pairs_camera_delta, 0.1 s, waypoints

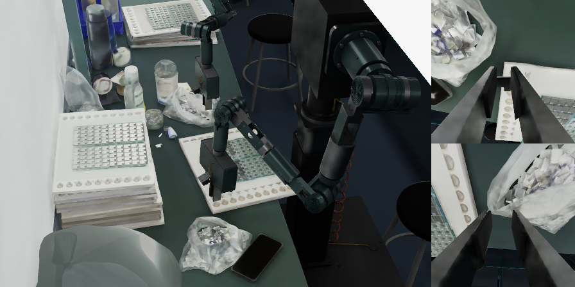R -30 -140 2159, 0 78 62, -28 -60 75, 24. L -2 151 1803, -7 80 59, -43 -56 71, 16. Camera 1306, 0 -79 -61

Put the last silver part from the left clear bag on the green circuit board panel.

R: position x=+0 y=+0 z=+0 rotation rx=-0.1 ry=+0.0 rz=+0.0 grip=-1 | L: position x=+29 y=-73 z=+99 rotation rx=-0.1 ry=+5.2 rz=+3.4 grip=-5
